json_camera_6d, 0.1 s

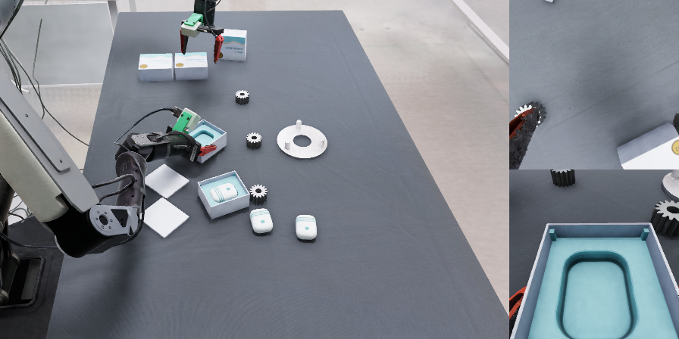R -143 -73 1178, 55 -16 82, 78 47 -43, 83. L -153 -325 1264, -17 88 44, -92 -30 26, 99. Camera 820, 4 -71 -71
{"right": {"position": [-0.143, -0.073, 1.178], "rotation": [0.312, -0.869, -0.384, 0.775, 0.467, -0.425], "gripper": 0.083}, "left": {"position": [-0.153, -0.325, 1.264], "rotation": [-0.361, 0.362, -0.859, -0.917, -0.303, 0.258], "gripper": 0.099}}

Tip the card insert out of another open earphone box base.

{"right": {"position": [-0.143, -0.068, 1.186], "rotation": [0.306, -0.873, -0.379, 0.773, 0.461, -0.436], "gripper": 0.079}, "left": {"position": [-0.153, -0.325, 1.264], "rotation": [-0.361, 0.362, -0.859, -0.917, -0.303, 0.258], "gripper": 0.100}}
